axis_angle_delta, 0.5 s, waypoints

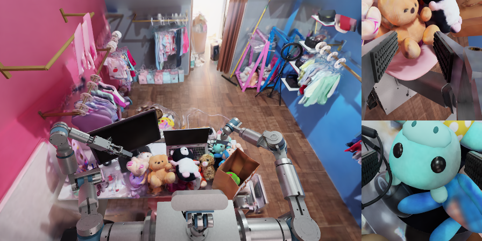R 654 -262 97, 31 -6 -95, -23 -97 -1, 87. L 406 342 412, 6 -64 -77, -27 -75 60, 41. Camera -122 48 1290, 66 -1 -75, -2 -100 -1

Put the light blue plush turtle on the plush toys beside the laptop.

right position: 0.7 -0.2 -2.5; rotation: -0.93 0.17 0.33 0.2; gripper: 6.0
left position: 0.0 0.0 0.0; rotation: 0.11 0.39 -0.91 0.4; gripper: 3.9
